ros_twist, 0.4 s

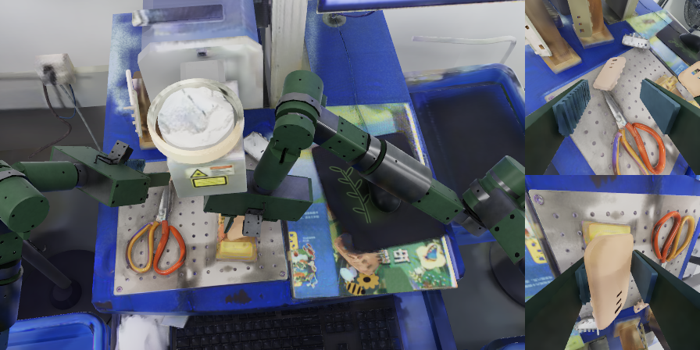R 400 53 70, 0 28 -96, 8 96 28, 36. L 510 202 91, 40 -56 -72, -62 -75 24, 59. Camera 60 47 839, 49 -5 -87, -10 -99 0

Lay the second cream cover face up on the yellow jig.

right_twist: {linear: {x: -0.006, y: 0.009, z: -0.054}, angular: {x: 0.08, y: -0.02, z: 0.00}}
right_gripper: {position: 0.024}
left_twist: {linear: {x: 0.000, y: 0.000, z: 0.000}, angular: {x: 0.00, y: 0.00, z: 0.00}}
left_gripper: {position: 0.060}
